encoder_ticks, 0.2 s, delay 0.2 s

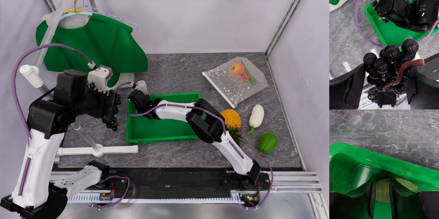R joints 56 139 104 -9 29 24, 383 160 23, 74 28 -61, 34 -94 -2, 20. L joints -21 57 89 -76 3 2, 188 228 333, 65 -30 -70, -40 -91 2, 61. Camera -178 10 942, 50 3 -87, 1 -100 -3
2687,3625,3228,1946,2374,2325,20,1815,2695,3063,1178,2081,2071,61

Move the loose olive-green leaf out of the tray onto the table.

2692,3578,3144,1971,2359,2310,20,1815,2695,3063,1178,2081,2071,22
